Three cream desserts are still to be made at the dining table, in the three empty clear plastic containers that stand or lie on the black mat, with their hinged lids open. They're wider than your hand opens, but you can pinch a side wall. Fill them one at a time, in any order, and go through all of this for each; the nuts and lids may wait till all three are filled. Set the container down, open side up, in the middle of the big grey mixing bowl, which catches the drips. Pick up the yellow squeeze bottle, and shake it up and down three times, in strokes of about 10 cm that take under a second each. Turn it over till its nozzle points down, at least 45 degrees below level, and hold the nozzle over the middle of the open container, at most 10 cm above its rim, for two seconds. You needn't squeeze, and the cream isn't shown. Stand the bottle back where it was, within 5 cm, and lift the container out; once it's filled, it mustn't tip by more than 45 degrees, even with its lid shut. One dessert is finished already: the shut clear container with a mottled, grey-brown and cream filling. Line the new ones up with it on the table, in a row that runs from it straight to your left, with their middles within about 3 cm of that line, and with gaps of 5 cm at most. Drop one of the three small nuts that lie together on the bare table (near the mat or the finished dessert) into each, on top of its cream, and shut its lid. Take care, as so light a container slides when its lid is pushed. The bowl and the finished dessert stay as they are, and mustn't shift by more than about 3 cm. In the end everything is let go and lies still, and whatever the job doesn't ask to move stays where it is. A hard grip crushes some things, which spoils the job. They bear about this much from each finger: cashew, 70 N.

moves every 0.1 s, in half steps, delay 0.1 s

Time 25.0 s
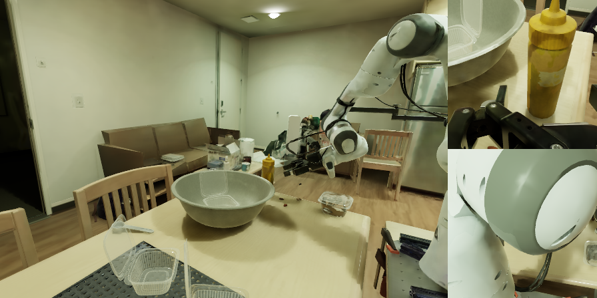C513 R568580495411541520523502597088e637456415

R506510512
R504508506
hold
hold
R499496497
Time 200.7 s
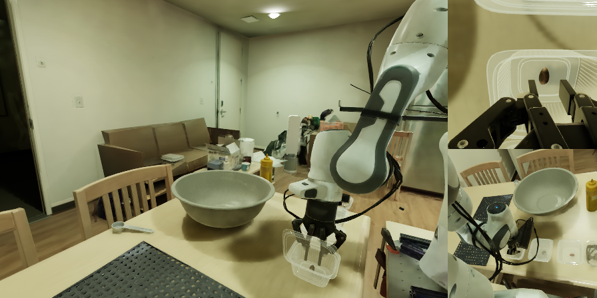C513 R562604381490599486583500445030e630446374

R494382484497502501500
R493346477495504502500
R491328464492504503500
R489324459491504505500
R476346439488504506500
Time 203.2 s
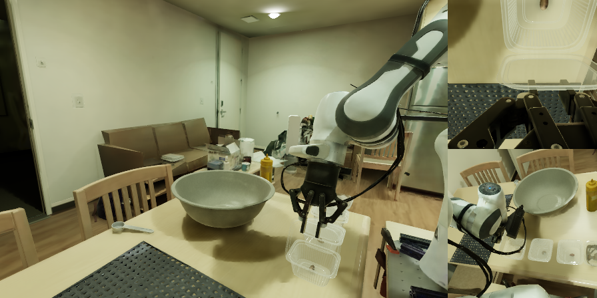C513 R554578372478593470582501443030e655443369

R551584560
R535586546
R525584535
R515570520
R506556512
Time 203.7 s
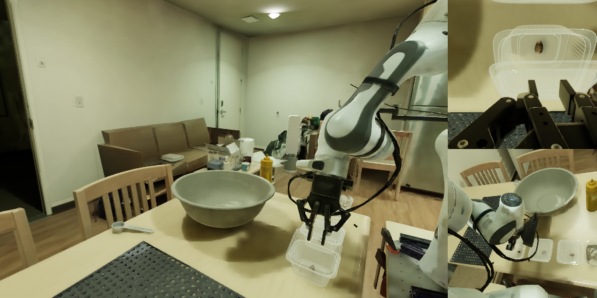C513 R564591382478592468582500443030e647443373

R498538508
R494528508
R492518507
R493512505
R495510506
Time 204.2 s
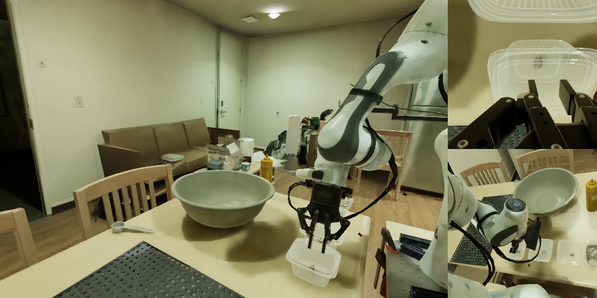C513 R564597382480593469582499443030e639444375

R496508505
R496506505
R496506505
R498506504
R498504504
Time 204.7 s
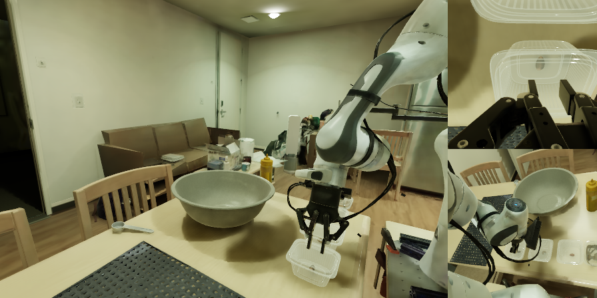C513 R564597383479593469583499444030e638444375

hold
hold
hold
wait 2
R501478498500500500540
R499454497500500500540
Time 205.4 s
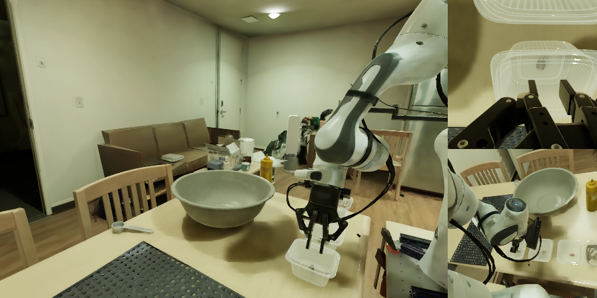C513 R564597383479593469583499444030e637444375

R486412487500500500540
R474372472499504502540
R466344461496504503536
R467332457497506501527
R479348465498506499518
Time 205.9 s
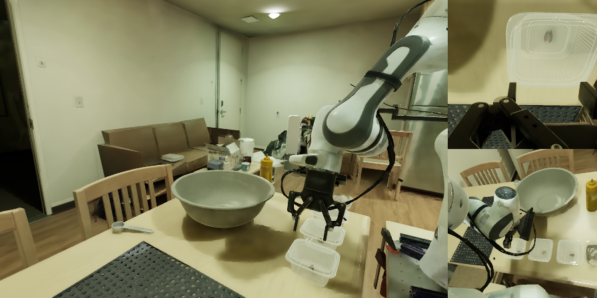C513 R557583380479593469584501445074e649443372

R489370472499506497509
R504416487500504496500
R515454496501504494500
R521480502502504492500
R522492504500504491500
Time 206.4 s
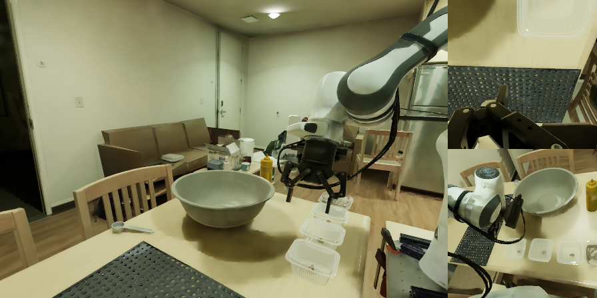C513 R552565375476592468583503445088e664444367

R523494502500504491500
R521494503502504492500
R516492503501504494500
R511492501
R507494499
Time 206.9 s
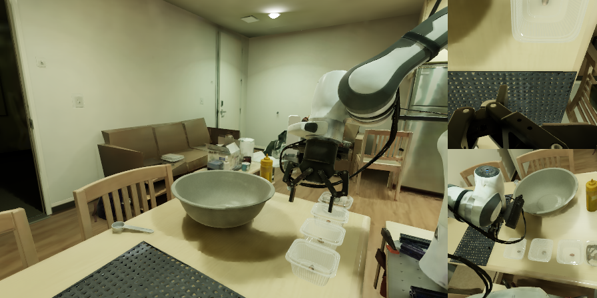C513 R554564376479593469583500444088e665444366

R503498499
hold
R503504499
R503504499
R502504501
hold
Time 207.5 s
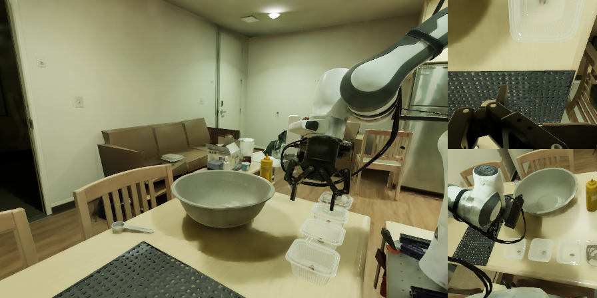C513 R554564376479593469582500443088e667445366

hold
hold
hold
hold
hold
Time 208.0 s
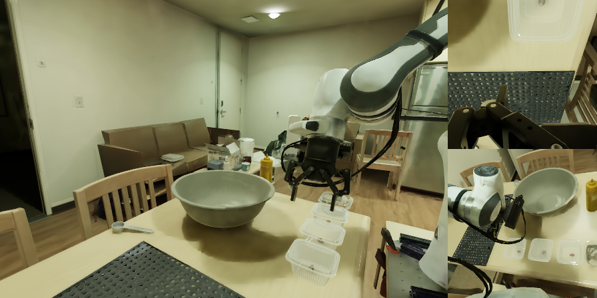C513 R555564376479593469582499443088e667445366

hold
hold
hold
hold
hold
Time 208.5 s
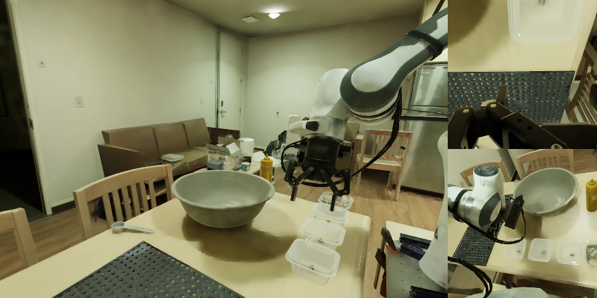C513 R555564376479593469582499443088e667445366

hold
hold
hold
hold
hold
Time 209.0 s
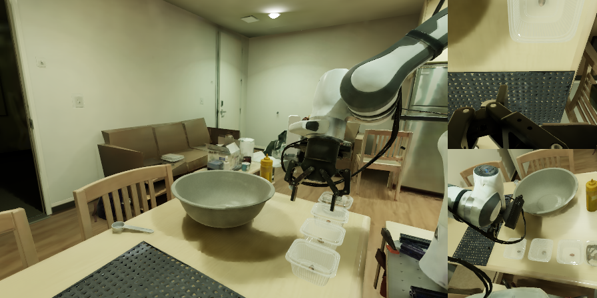C513 R555564376479593469582499443088e667445366

done
